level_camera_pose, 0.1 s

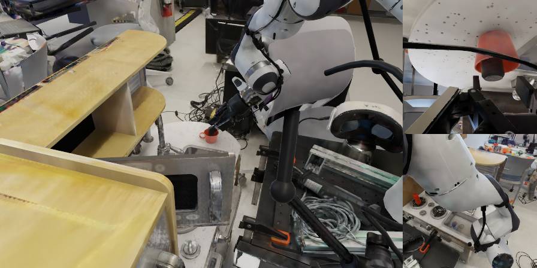R 42 632 909, -71 70 -5, 5 -2 -100, 50. Camera 698, 0 59 81, 100 0 0
R510658477429570495505498400050

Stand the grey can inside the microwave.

R510660478428570496505500400050
